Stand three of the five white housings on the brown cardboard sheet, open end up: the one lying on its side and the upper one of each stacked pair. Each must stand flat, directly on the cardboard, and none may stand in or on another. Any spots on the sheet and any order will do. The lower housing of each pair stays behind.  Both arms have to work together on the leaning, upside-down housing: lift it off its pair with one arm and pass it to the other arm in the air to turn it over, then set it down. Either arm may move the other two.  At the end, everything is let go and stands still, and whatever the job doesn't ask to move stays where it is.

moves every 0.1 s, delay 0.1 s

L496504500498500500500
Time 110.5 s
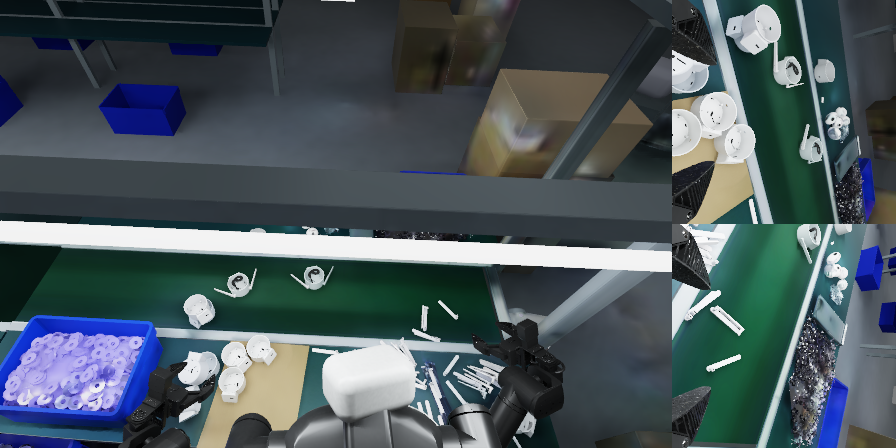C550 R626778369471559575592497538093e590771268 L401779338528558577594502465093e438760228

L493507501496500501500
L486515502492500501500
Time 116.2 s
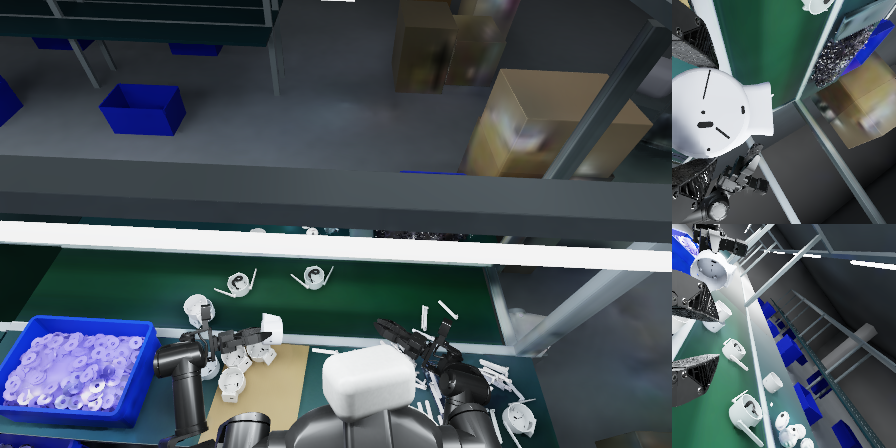C550 R531779375417499555539568561032e575773258 L458779369595508531524417450083e420764277

R431507502498492519500 L555481514502505476490
R437503504500494518500e496502516 L545483511502505480490
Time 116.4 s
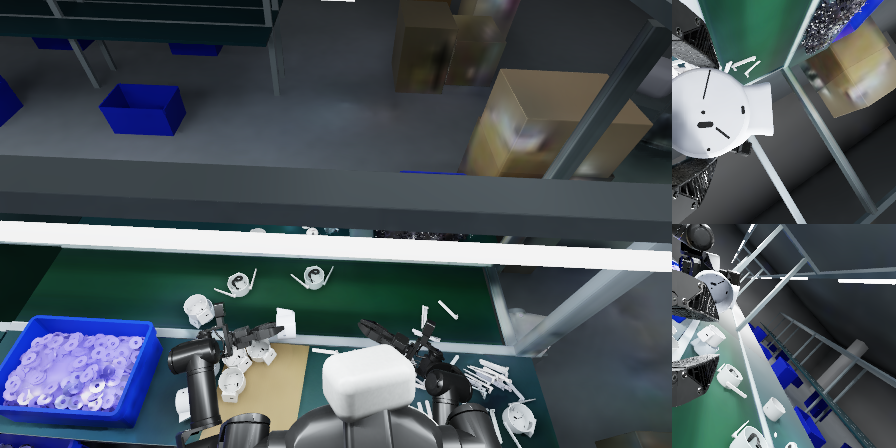C550 R521781375415491552530573562032e575773259 L466776371596495529512415448083e425766280

R443504503499494516500e498502519 L536485510501504484490
R455506501499494512500 L524489507501502489490e508501508
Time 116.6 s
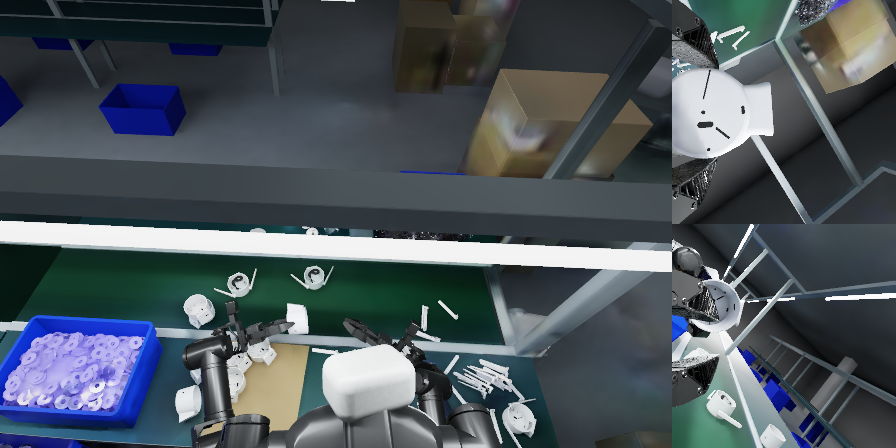C550 R506781376415477548515577563032e573773264 L477773374595480525497415447083e431768284

R464503501500496509500 L516492504501501492490e501499504
R476501502500498506500 L505500501
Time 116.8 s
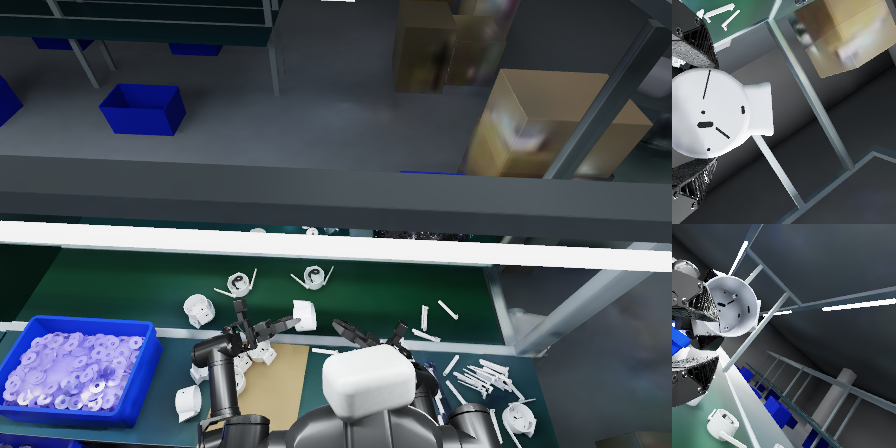C550 R499782376416471546508577563032e572774267 L480771375593474524491417446083e432768285

R483501500499498504500e506500511
R493499501e507500507 L499498500
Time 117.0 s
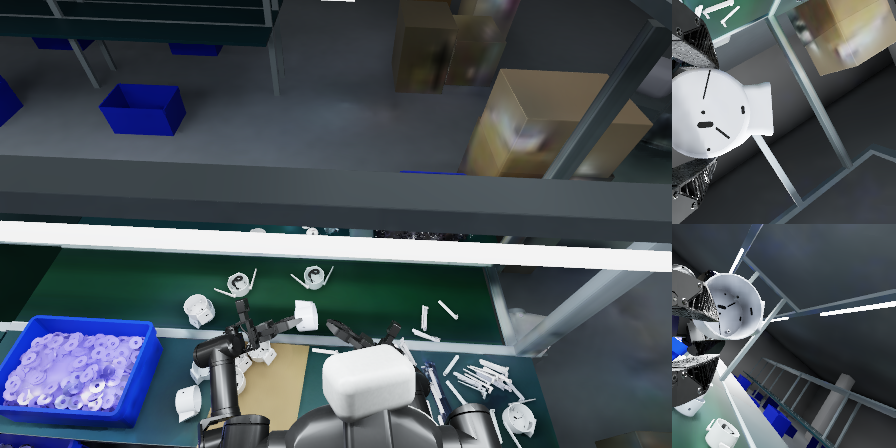C550 R495781376417468545504578563032e572774269 L481771375593474524490416446083e432768285

R497502499 L499498500
L499498500
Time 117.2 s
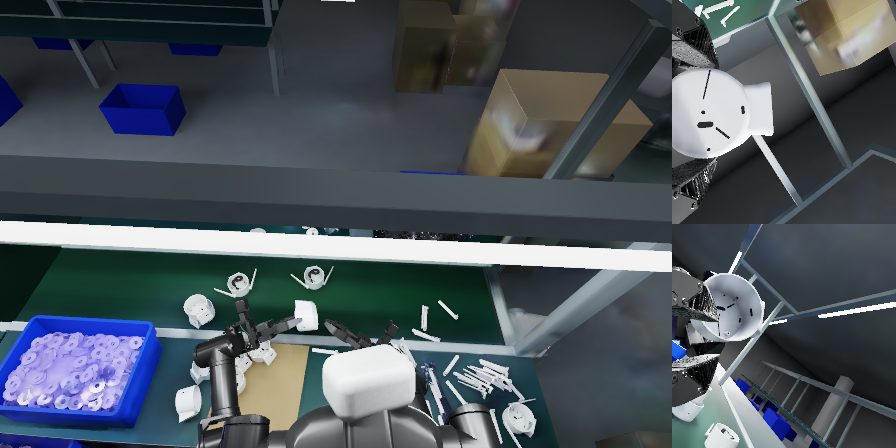C550 R495781376416469545504578562032e573774269 L481771375593474524490416446083e432768285

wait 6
R497499502
R494497505500500499500
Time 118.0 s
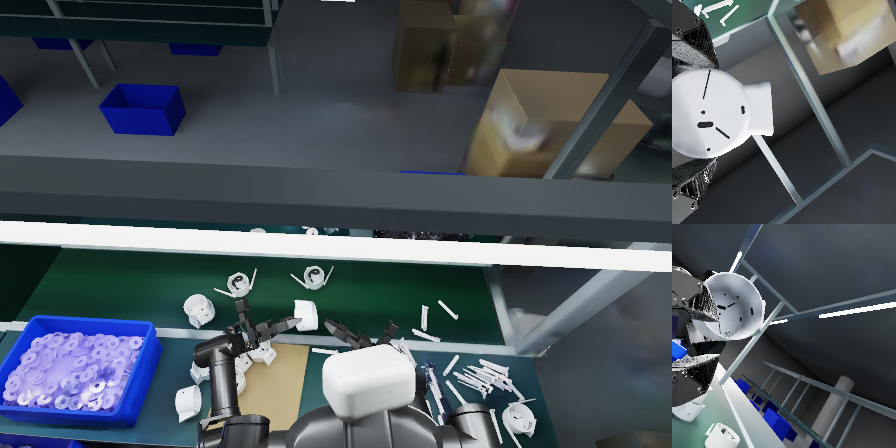C550 R495782376416469545504578562032e573774270 L481771375593473524490416446083e432768285

R489493508500500498500e508500510
R485490510501500498500e510500513
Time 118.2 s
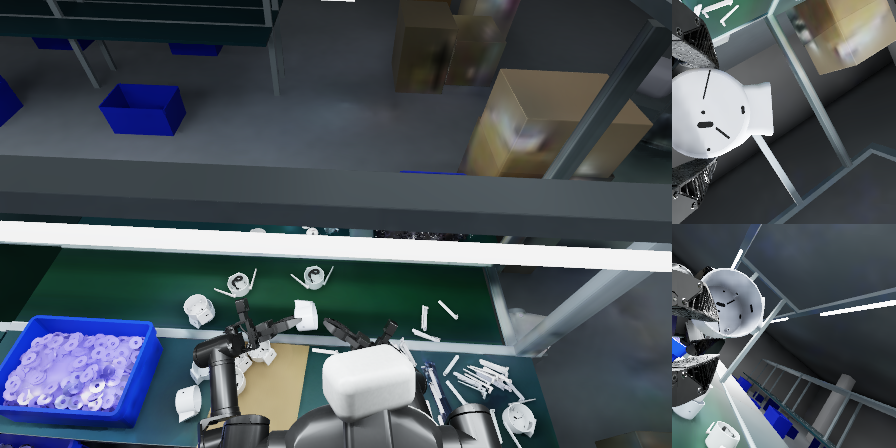C550 R493781377416470545505578562032e573774271 L481771375593473524490416446083e432768285

R481489510
R479490512500499498500
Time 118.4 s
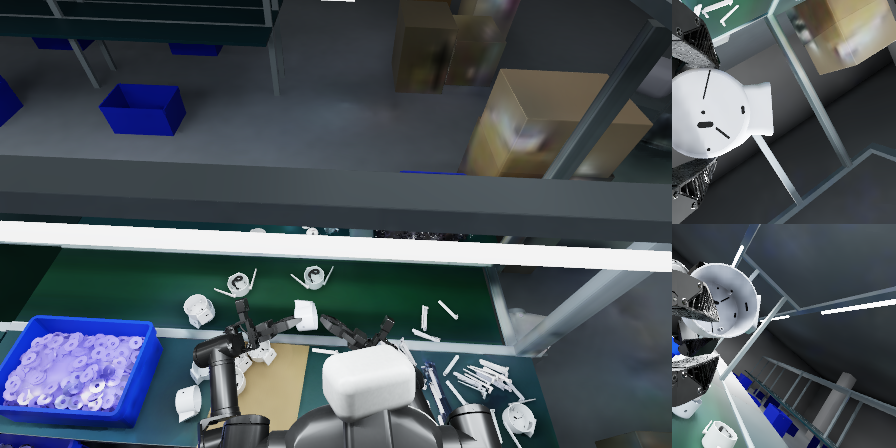C550 R489779380415471545507578563032e574774274 L481771375593473524490416446083e432768285

R482491510e502499514
R486492508e507499514
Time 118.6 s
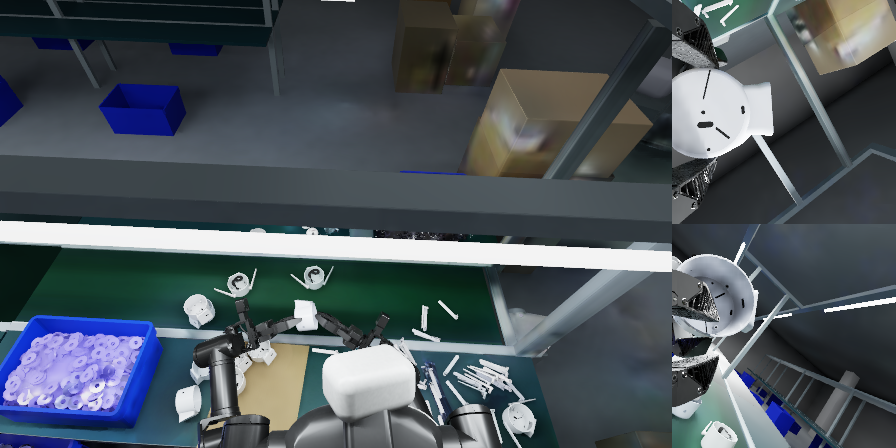C550 R485777383415472545508578562032e574773277 L481771375593473524490416446083e432768285

R490498503501500500467
R493498502500500500467
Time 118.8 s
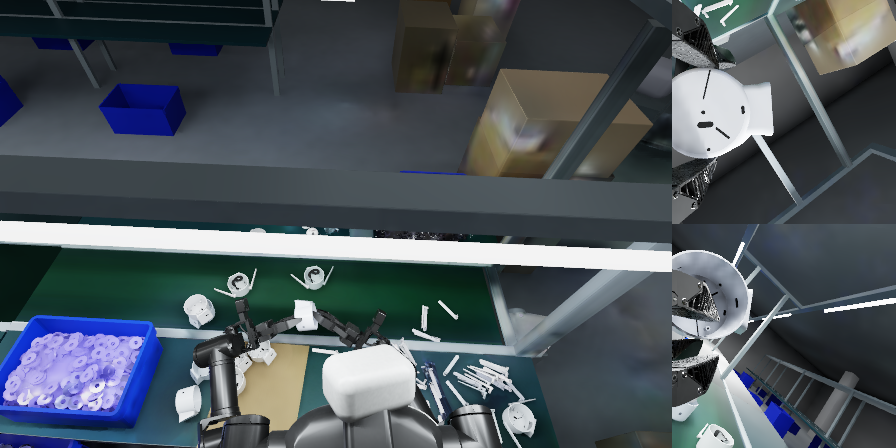C550 R483777383415472545508578563023e575773279 L481771375593473524490416446083e432768285

R497498501500500500477e506499505
R499499501500500500493e507499505 L501498499
